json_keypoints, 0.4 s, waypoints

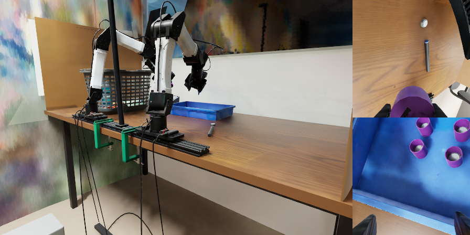R 435 -93 158, 54 48 -69, 34 -87 -35, 54. L 338 14 204, 3 -77 -64, 16 -63 76, 26. Camera -519 -792 242, 74 64 -20, 66 -75 0
{"right": {"points": [370.9, -150.9, 241.3, 422.9, -60.7, 171.3, 447.7, -125.1, 145.5]}, "left": {"points": [334.5, 106.5, 280.6, 341.3, 0.1, 220.9, 334.2, 28.8, 186.3]}}

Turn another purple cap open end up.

{"right": {"points": [302.2, -178.1, 254.9, 357.6, -68.2, 230.1, 386.4, -118.0, 183.7]}, "left": {"points": [348.7, 107.5, 262.8, 355.9, -10.8, 235.4, 339.4, 2.6, 201.9]}}
